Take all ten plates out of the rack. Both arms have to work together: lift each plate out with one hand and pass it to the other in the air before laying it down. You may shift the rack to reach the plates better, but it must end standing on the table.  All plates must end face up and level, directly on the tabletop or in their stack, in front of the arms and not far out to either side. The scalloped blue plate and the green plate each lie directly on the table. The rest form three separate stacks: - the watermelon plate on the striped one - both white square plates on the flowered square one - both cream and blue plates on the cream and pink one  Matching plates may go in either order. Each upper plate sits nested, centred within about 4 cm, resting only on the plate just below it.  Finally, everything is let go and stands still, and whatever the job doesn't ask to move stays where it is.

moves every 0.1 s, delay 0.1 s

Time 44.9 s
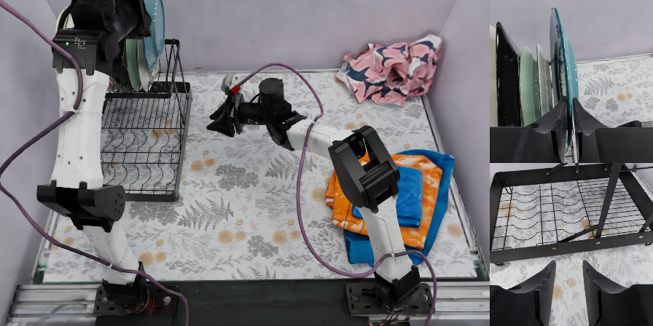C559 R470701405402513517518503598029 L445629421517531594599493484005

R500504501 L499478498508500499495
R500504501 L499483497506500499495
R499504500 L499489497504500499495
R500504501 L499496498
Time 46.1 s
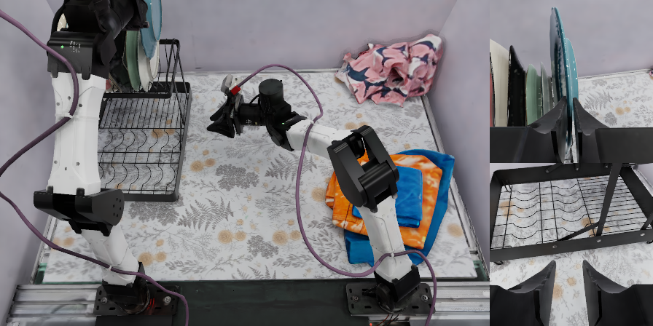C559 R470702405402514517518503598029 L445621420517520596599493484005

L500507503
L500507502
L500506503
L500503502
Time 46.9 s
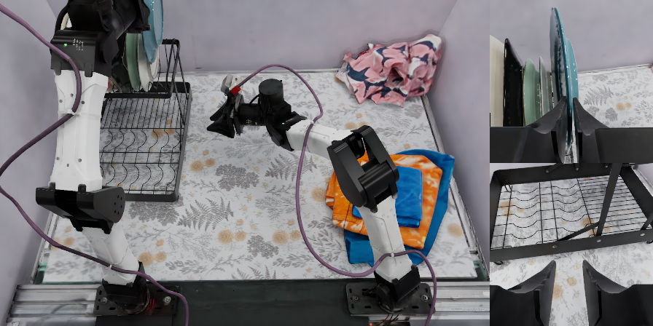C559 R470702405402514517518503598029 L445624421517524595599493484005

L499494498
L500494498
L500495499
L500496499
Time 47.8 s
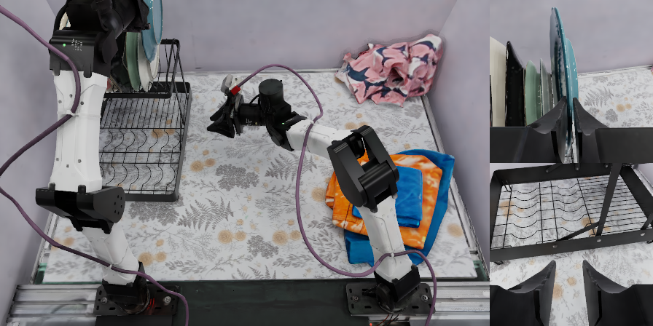C559 R470702405402514517518503598029 L445623421517523596599494484005

R530482491486508500508 L532506484501502504495
R542473489483510501508 L539508476502503506495
R540465492485510502506 L532504474504503506495
R538463492486510503500 L526498471509502509495
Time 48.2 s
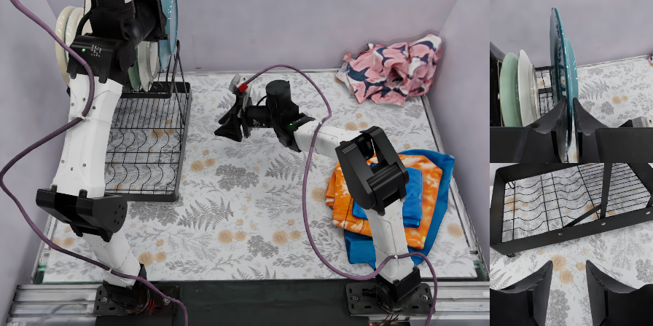C559 R477702402404519520523516596036 L456629417520528594598498480005

R536469490484510502500 L520496472513502511495
R533480487484509501500 L516497475514501512495
R536481487482509500508 L519500474514502513495
R540479487481510500508 L522501475515503513495
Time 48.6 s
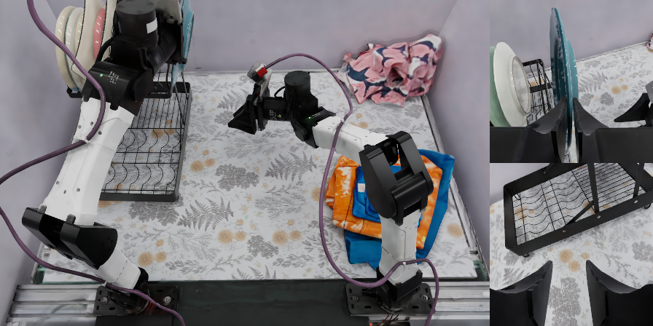C559 R487693401406520526531528591037 L464632407522525594596509475005

R534481488483509500506 L517501481513501511495
R537480486483509501500 L517503480512501512495
R538480484481510501500 L517502480512501512495
R536485484482509500500 L514503482511500512495
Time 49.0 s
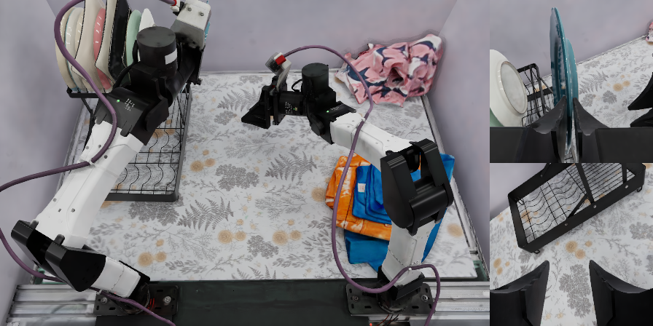C559 R497687400408524532540541582043 L472635400526518595593523471005

R537483484481509500508 L517507477511502513495
R537483483481509500508 L518509476512502514495
R532486483482507500506 L515511478511501513495
R534482483482508501500 L516516478511502514495
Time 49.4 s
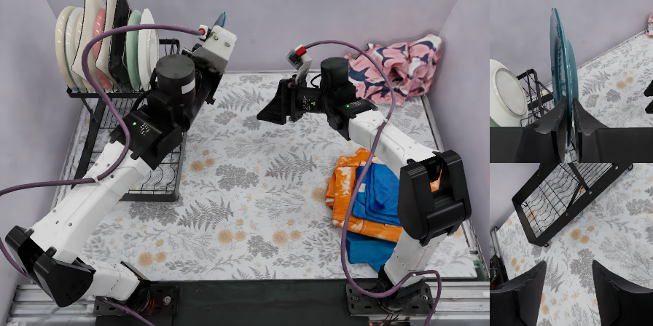C559 R508683398412530537548554570050 L480638392529514595587537468005

R534477483483508502500 L514519479512502515495
R530474484485506502500 L510520482511501514495
R532469482485507503508 L509524482511501514495
R534467480483507503508 L509525484512501514495
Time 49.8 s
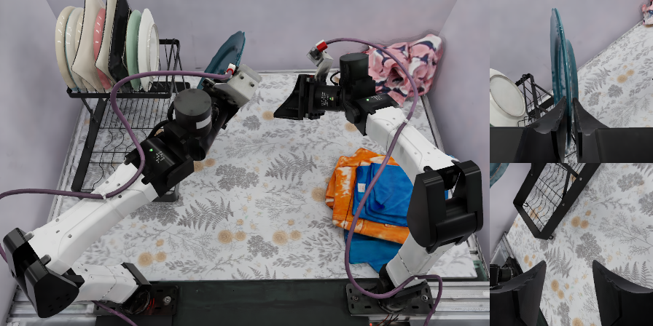C559 R518680396416538540555564554051 L487645385534510594579551466005

R529472479484506503506 L506521487511501512495
R523471478483506503500 L508525485511501514495
R515471476482506503500 L510526483511502514495
R509476477484504502500 L507522485510501512495
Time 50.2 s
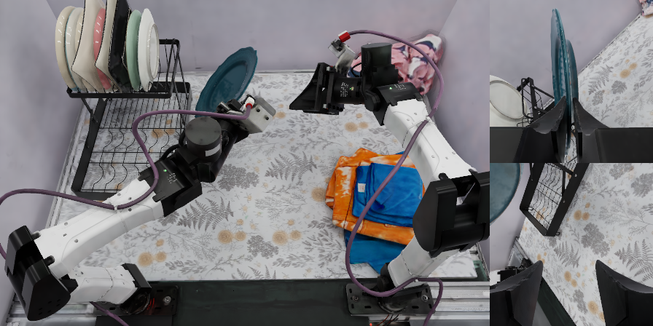C559 R527673394420543542559571539058 L491654380537506593571563468005

R503473477484506502500 L509525483510503514495
R498475478484507502500 L508525484510502514495
R495476479484507502500 L508527484510502514495
R494477482486508501500 L509527484509502514495
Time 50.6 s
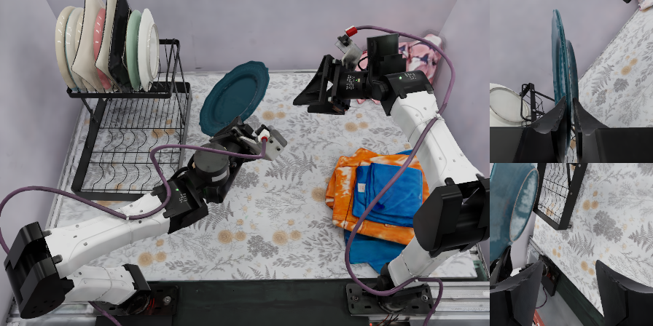C559 R528666390422548540560577525058 L495661374541503591562573471005

R493481482487506501500 L507524487508502512495
R493485484488506500500 L505521491507501511495
R495488487489505500500 L504522493505501511495
R496491489491504500500 L504523494503500511495
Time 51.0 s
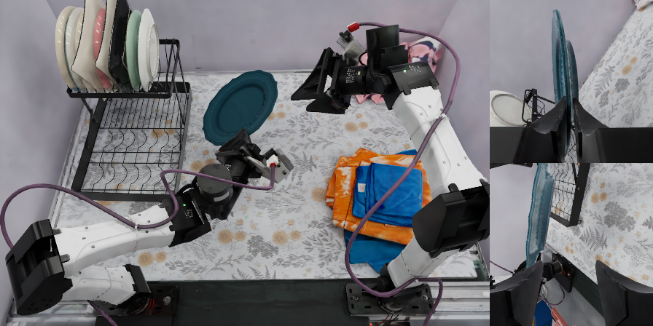C559 R526660387424552539560579513058 L497665370544498590556579475005

R496494491492504500500 L505525495502500511495
R496499494493503500500 L505526496501500510495
R496499495493502500500 L505528497501501511495
R496497495494502500500 L505528496500501511495
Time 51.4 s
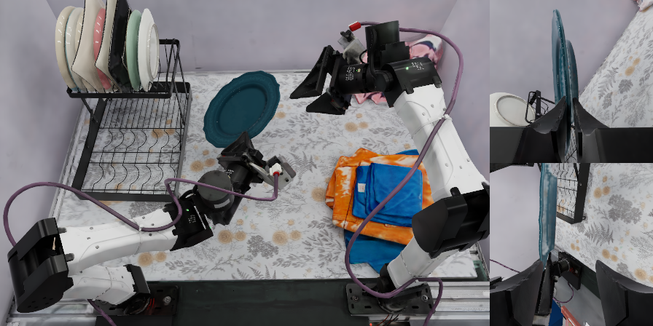C559 R526658385425554539561579506058 L498666368544496590554581478005

R495495495494502500500 L505528495500501512495
R495496495495502500500 L505527495500501511495
R496498496496501500500 L504526497499501510495
R498500497 L503525499499501510495
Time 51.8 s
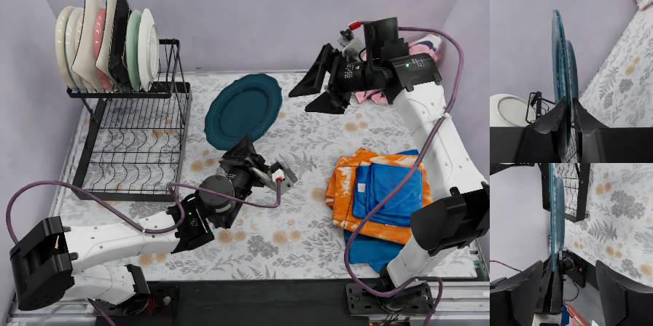C559 R525656384426556539561579502058 L499667367544495589552583479005

R498502498 L502524499499501509495
R498501499 L502523499499501509495
R498500499 L502524499498501509495
R498500499 L503522499498501509495
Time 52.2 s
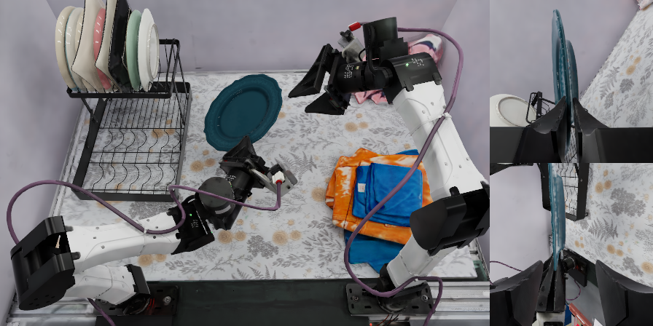C559 R525656384427556538561579500058 L499669367544495589550584479005

R498500499 L503515499498501506495
L502508499499501504495
L500503499
L500502500
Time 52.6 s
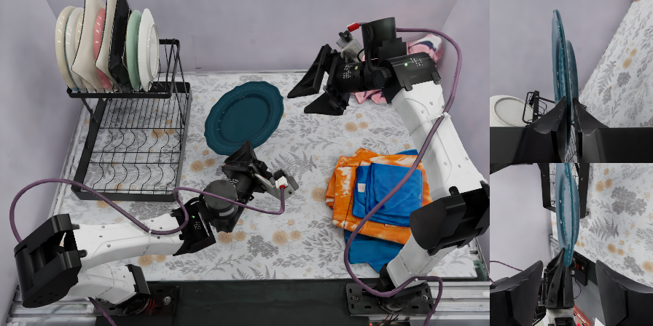C559 R524656384426557537561579499058 L499673367545499589546586478005

L499502500
hold
hold
hold
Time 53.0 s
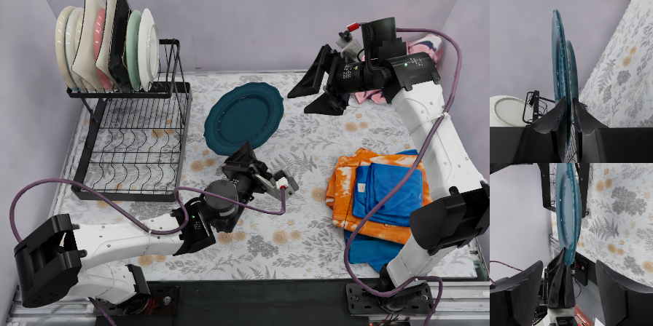C559 R524656384426557537561579499058 L499673367545500589544587478005

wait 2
L499498500
L499498500
L499498500
L499498500
L499498500
L499498500
L499498500
L499498500
L499498500
R496507502499500501500 L499497500
R492515504498500502500 L500497500
R485523508497500502500 L500498500
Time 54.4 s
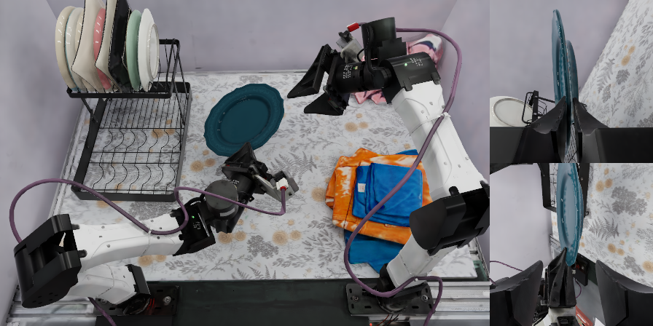C559 R524657384426556537561580499058 L499674367545500589544587477005

R483527509497500502500
R485520509
R486517511500500502492
R488514512500501501492
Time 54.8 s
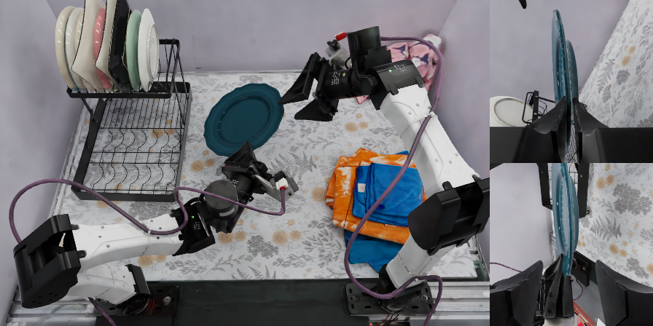C559 R519663384425557534560580497057 L499674367545500589544587477005

R488514512500501501493
R489514510
R491514508500501500490
R492513508500501500490
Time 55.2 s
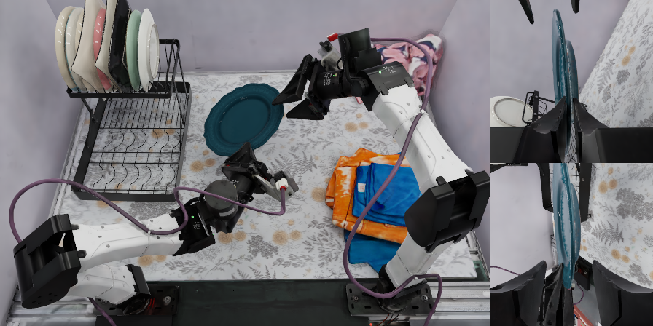C559 R516665387425556535559581498049 L499674367545500589544587477005

R493513507500501500493
R493513507
R495512506
R496510505499501500482
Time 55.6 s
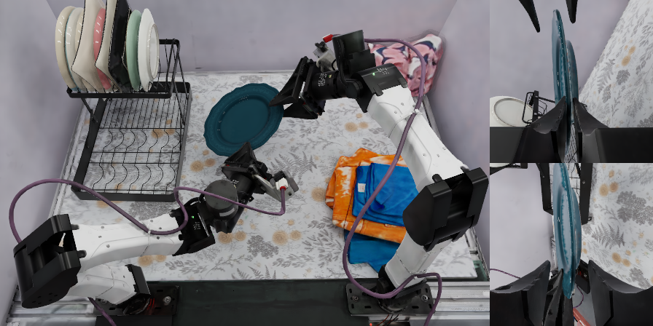C559 R514667388425556535559581498041 L499674367545500589544587477005

R498510504499501500482
R499509503499501500471
R499509502499501500483
R500508502499500499481
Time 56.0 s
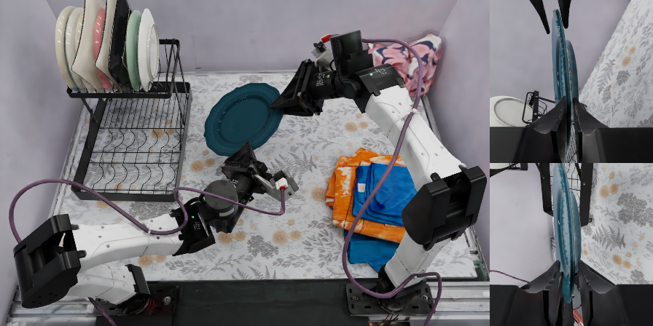C559 R513667388425556536559581498013 L499673367545500589545587478005

R499507502499500500493
R499506501499500500495
R499506501499500500495
R500505501500500500495
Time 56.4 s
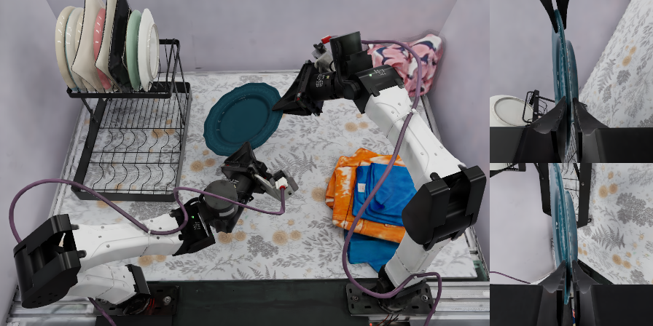C559 R513668389425556535559581497005 L499674367545500589544587478005

R500503501
R500502501 L502498500
L502497500
L502497500
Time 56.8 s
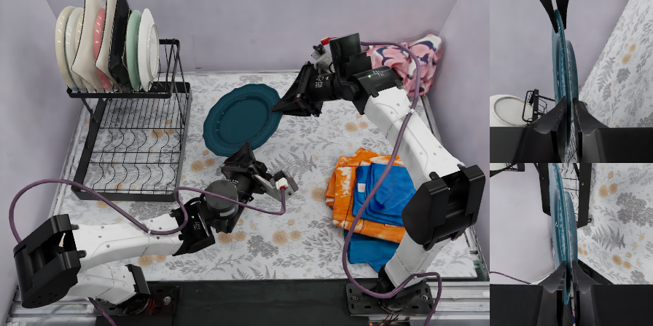C559 R513669389425556535558581497005 L499674367545501590544587477005

L502497500
R500500501 L502499499501500499514
R499498501 L503500499501500499508
R499496501 L503502500500500499524
R498491499 L504510500499500502514
R498487498 L503512498499500502530
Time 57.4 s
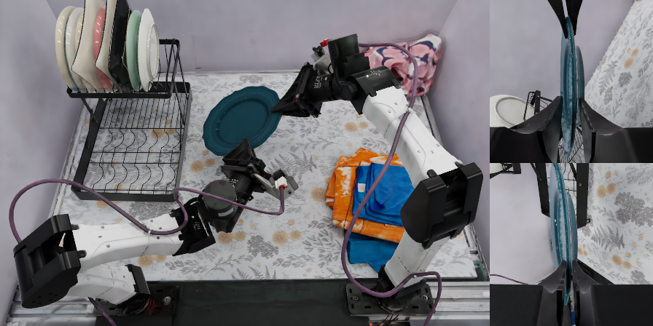C559 R513671390426557535559580494005 L499672367545497589547586479024

R497482497503498501495 L503518496498500504519
R496479497504498501495 L497520484497500505523
R495474497505497503495 L490527473496499507511
R496473499506498504495 L478529465495498507516
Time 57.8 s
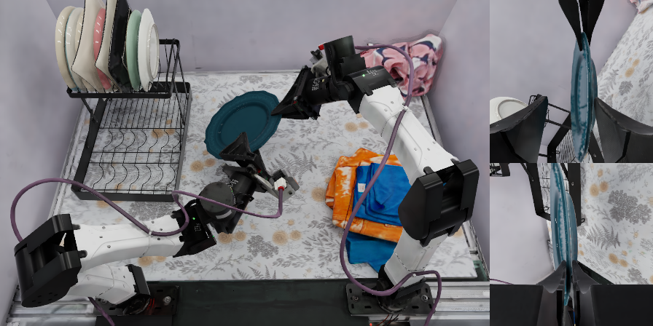C559 R513674390429561534562578491005 L501669365547492588551584481055

R496468501507498506495 L466533464494496508510
R495463501509498508495 L470536478493495511507
R493468513510502509495 L466538496492494508495
R492473525510505511495 L463542512490495507495
